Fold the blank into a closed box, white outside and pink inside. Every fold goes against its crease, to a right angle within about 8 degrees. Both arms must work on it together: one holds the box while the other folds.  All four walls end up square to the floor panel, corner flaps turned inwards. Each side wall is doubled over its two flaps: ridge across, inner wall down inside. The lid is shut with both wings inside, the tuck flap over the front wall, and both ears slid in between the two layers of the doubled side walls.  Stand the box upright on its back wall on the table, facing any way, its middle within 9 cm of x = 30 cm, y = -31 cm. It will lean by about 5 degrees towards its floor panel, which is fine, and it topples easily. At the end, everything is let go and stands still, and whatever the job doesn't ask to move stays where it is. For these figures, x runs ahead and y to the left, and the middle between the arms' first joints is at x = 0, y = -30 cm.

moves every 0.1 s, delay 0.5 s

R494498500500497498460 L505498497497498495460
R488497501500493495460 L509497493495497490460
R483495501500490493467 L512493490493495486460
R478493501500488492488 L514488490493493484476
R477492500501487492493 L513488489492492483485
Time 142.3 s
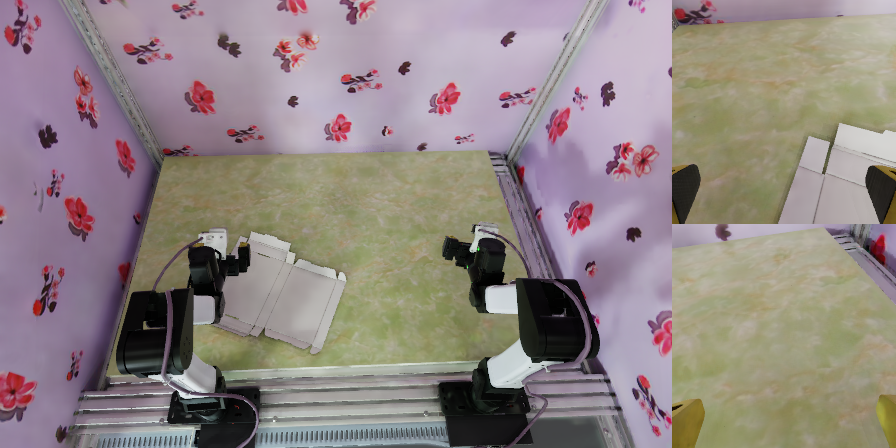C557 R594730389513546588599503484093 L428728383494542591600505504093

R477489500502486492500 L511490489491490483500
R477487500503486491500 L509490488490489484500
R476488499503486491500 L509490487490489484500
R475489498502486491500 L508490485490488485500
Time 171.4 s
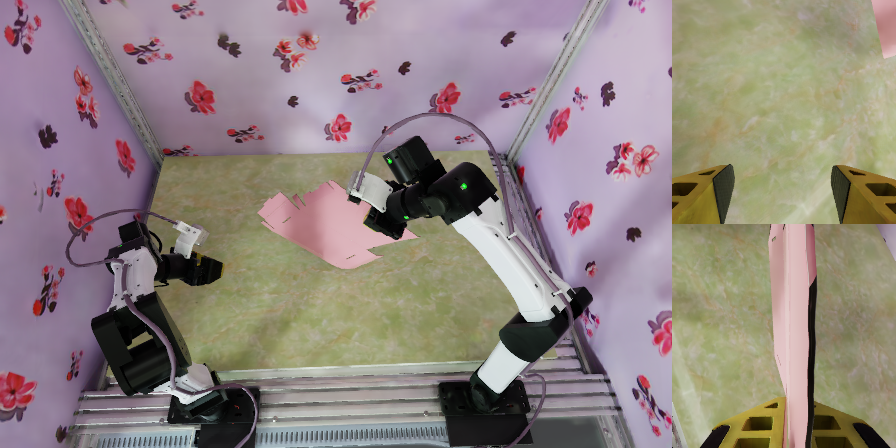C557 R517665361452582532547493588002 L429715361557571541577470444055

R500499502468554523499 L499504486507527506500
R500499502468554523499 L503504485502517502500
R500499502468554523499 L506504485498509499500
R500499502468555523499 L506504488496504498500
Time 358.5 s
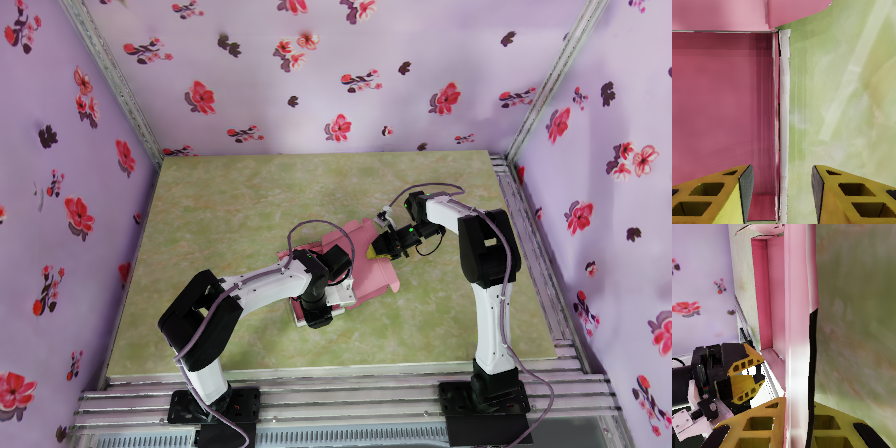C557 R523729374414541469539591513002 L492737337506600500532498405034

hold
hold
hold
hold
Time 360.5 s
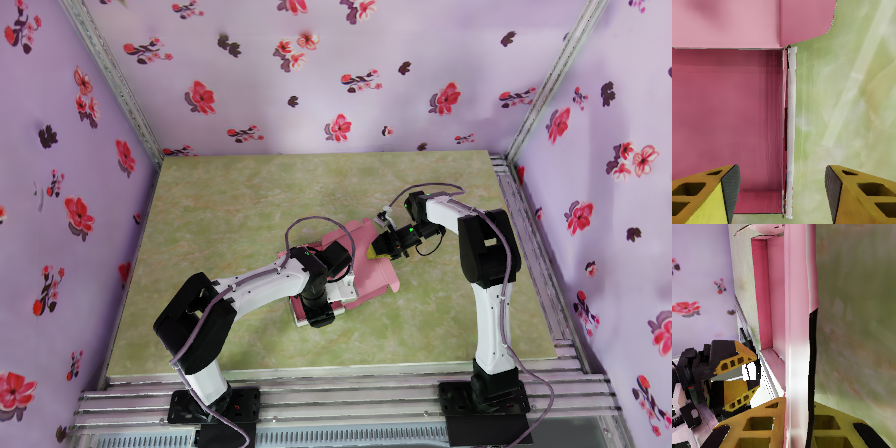C557 R523729374414541469539591513002 L492734339509600503533500406065

L488501526496504503500
L489499529496504502500
L493499526496504501500
L491500530496503501500
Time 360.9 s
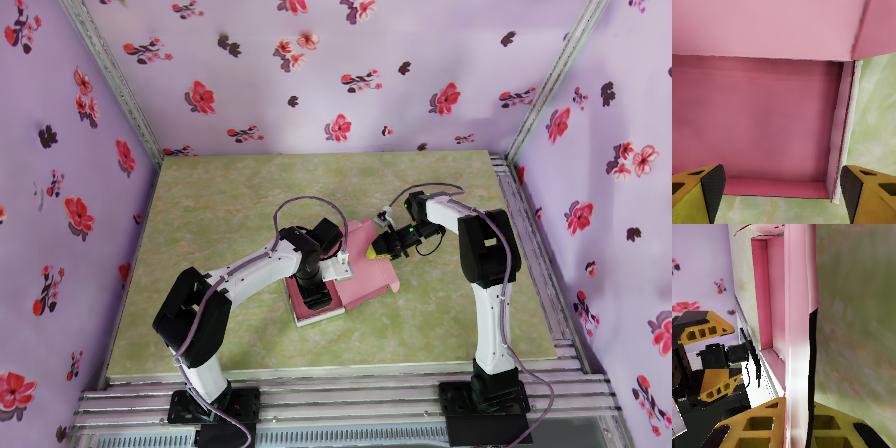C557 R523729374414541469539591513002 L489728352510599507535503406065

L490501528496504501500
L493501523495503501500
L492504523495503501500
L493506520495503501500
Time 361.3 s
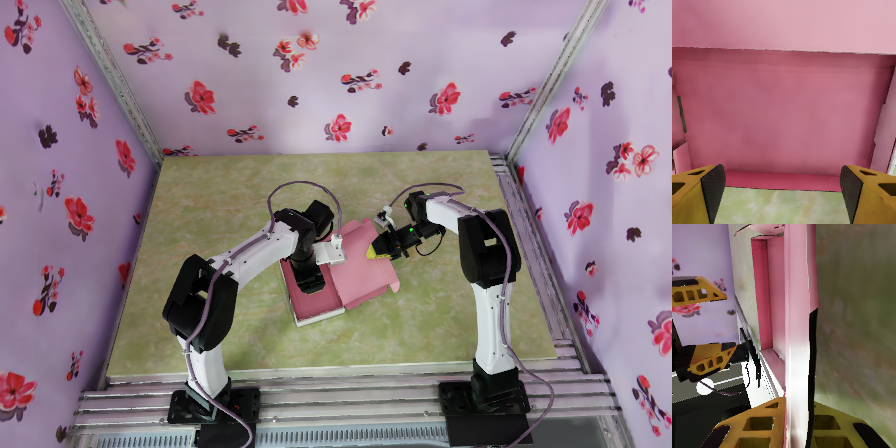C557 R523729374414541469539591513002 L485727363509599507535504406065

L493508520495503500500
L494508513495502500500
L496507510495502500500
L498506509495502500500
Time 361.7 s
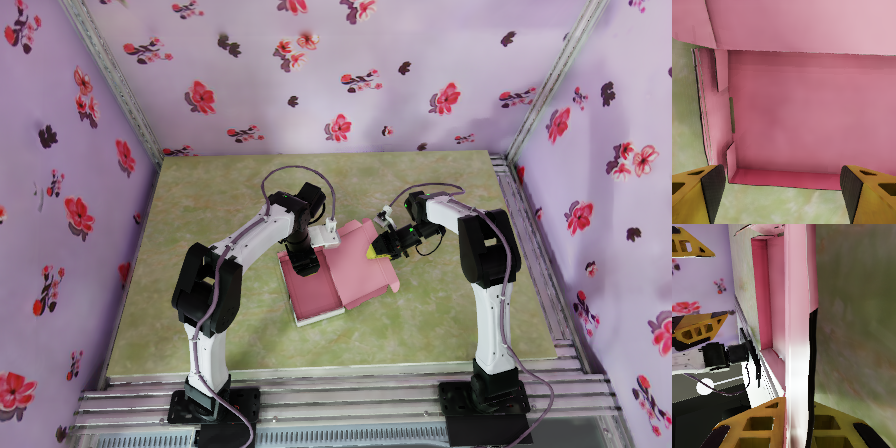C557 R523729374414541469539591513002 L482726372508599507534504406065

L499506510495502499500
L497507509495502499500
L497508507495501499500
L498508506495502499500
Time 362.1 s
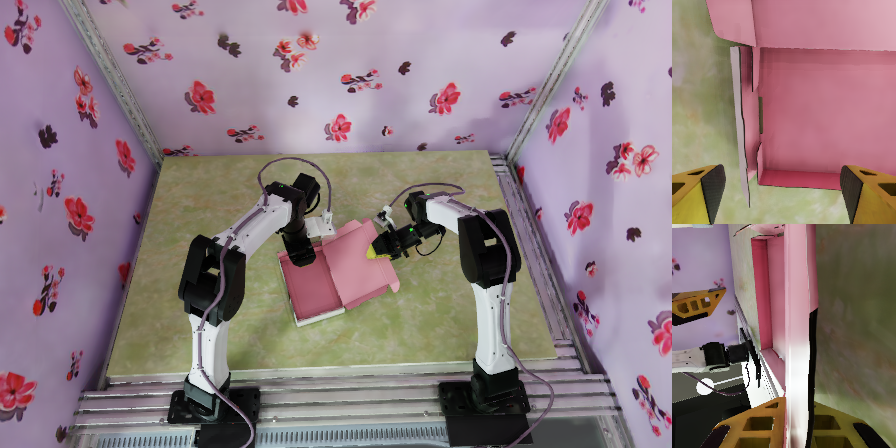C557 R523729374414541469539591513002 L479727378507600507534504406065

L499508507495502499500
L499507507495501499500
L500507504495501499500
L500506501495501499500
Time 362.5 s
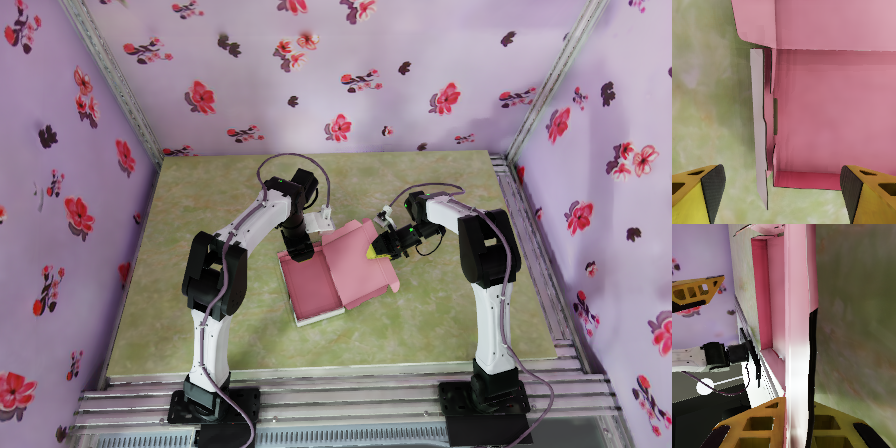C557 R523729374414541469539591513002 L478727381507600507533505406065

L501507498495501499500
L502507498495501499500
L502507499495501499500
L502507499495501499500
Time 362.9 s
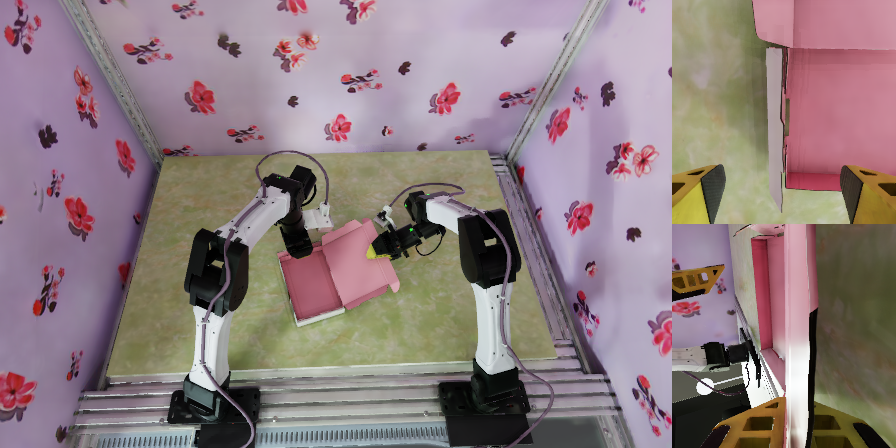C557 R523729374414541469539591513002 L478727384507600507533505406065

L501506498496501499500
L500503497497501499500
L501500498
hold
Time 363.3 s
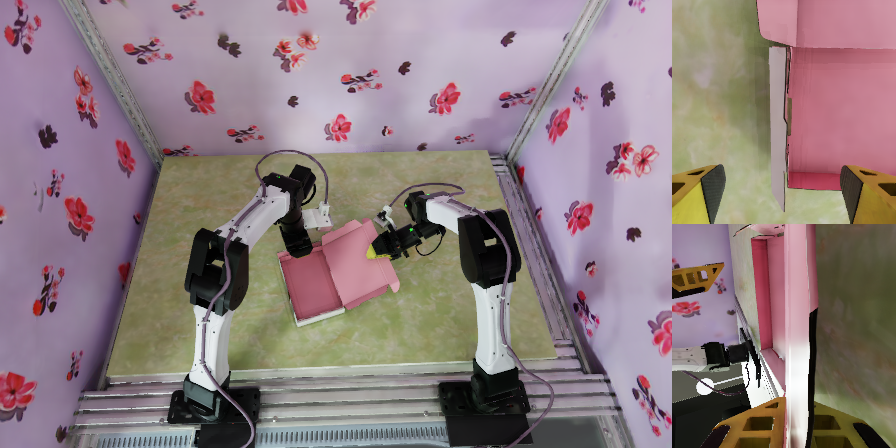C557 R523729374414541469539591513002 L478728384506600507533504406065

hold
hold
hold
hold
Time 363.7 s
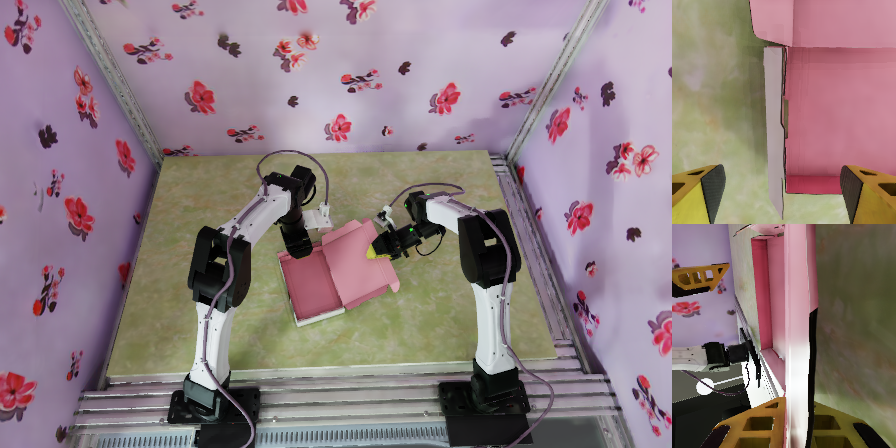C557 R523729374414541469539591513002 L478729383507600503532501405065

L500515500
L501528500
L501537500
L501532500
L502527501
L504522502503500499500
L503518500
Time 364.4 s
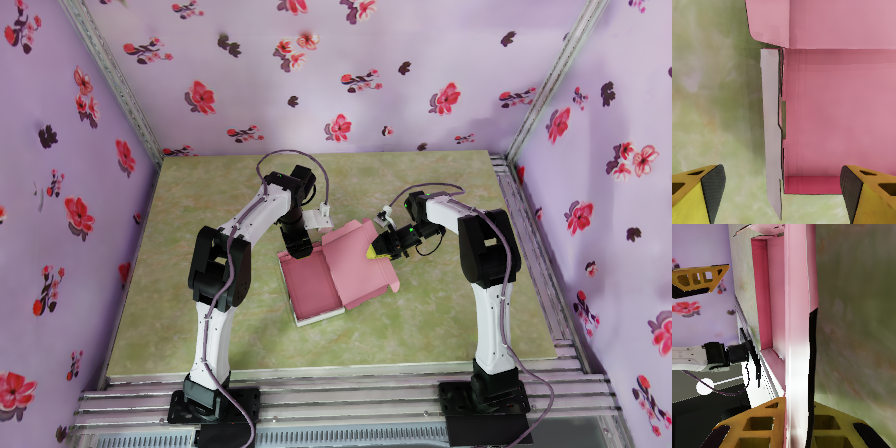C557 R523729374414541469539591513002 L478730383508600503532500405065

L505514495
L506510492
L505508490
L505503493
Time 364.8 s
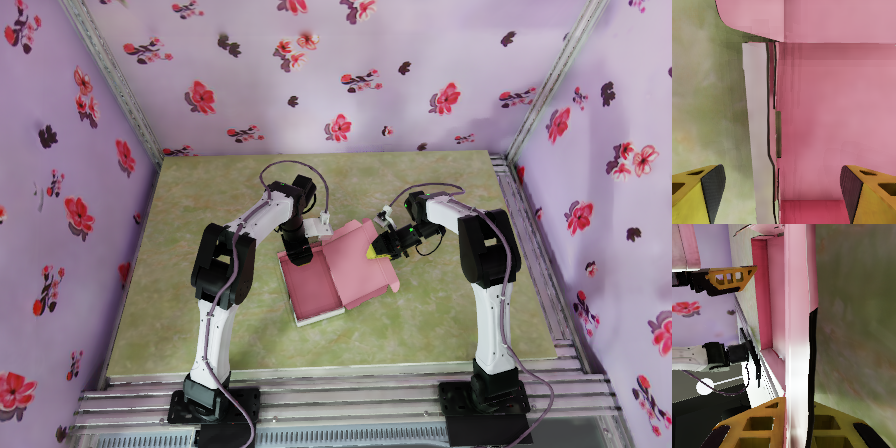C557 R523729374414541469539591513002 L478739383507600501532499405065

L507498493503499499500
L509495493504499498500
L508493491504499498500
L508491490504499498500
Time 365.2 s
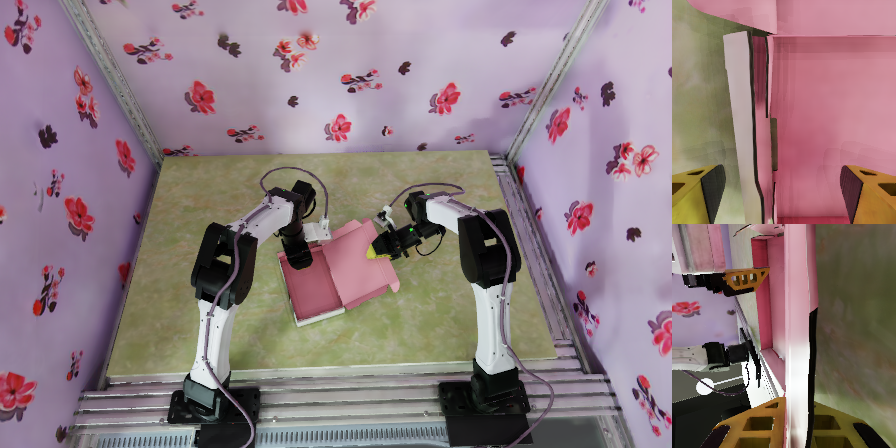C557 R523729374414541469539591513002 L477743381507600500532498405065

L508486495505499498500
L508485498505499498500
L507486499505498498500
L506486500505498498500
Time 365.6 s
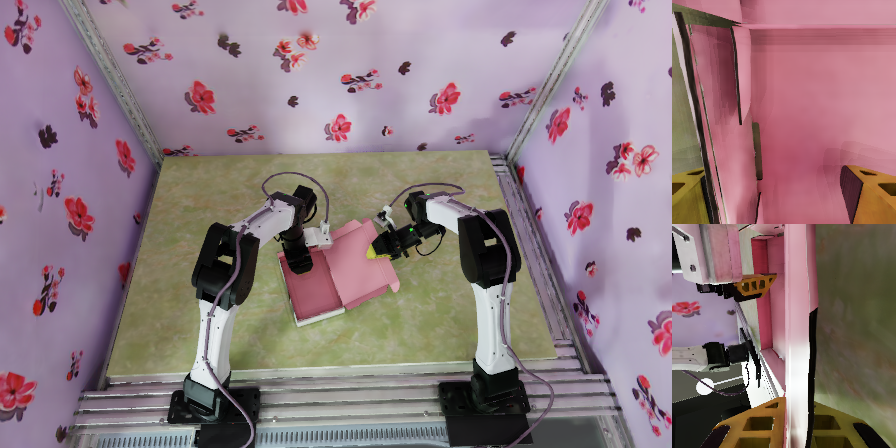C557 R523729374414541469539591513002 L477746378506600498531496405065

L506486500505498498500
L506486500505499498500
L505488500505499498500
L503492501504499499500
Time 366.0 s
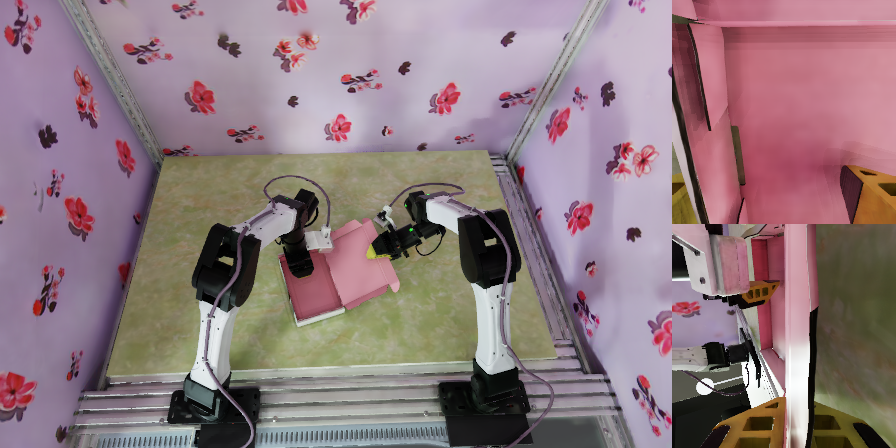C557 R523729374414541469539591513002 L478746377506600498531496405065

hold
L499502501
L498503500
L498503500
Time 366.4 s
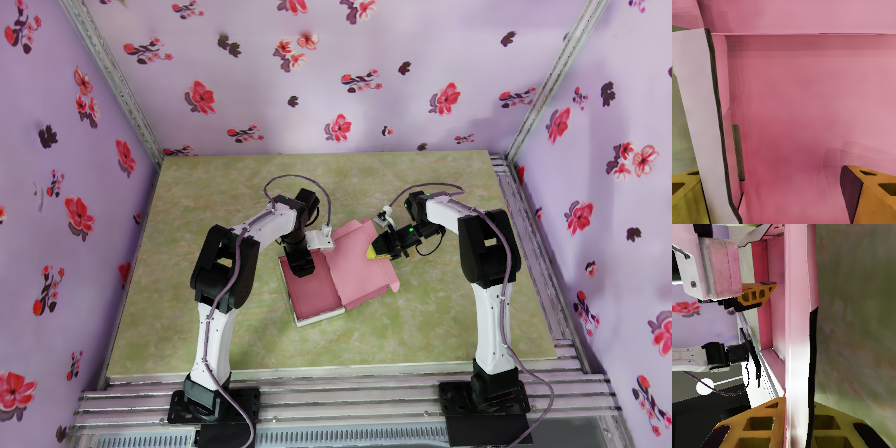C557 R523729374414541469539591513002 L480743377507600501532499405065

L498502500
hold
hold
hold
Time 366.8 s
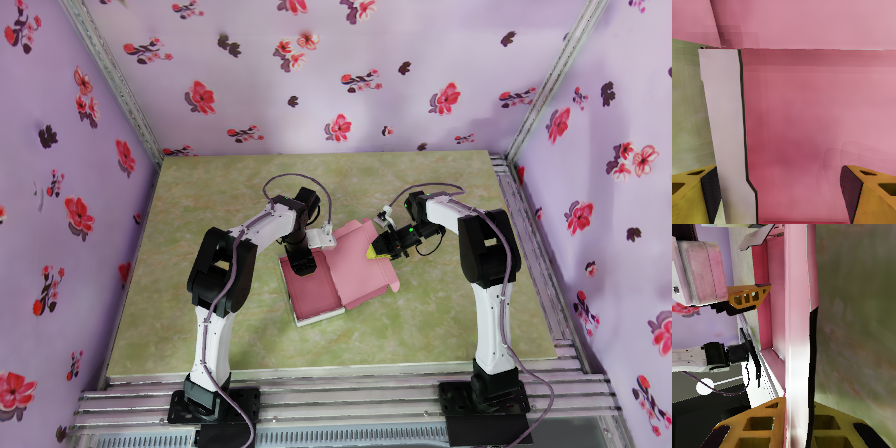C557 R523729374414541469539591513002 L480742377508600503533500405065

L497499504500500500489
L496497509500500500489
L496487509500501500493
L499477506
L499478501
L499484494
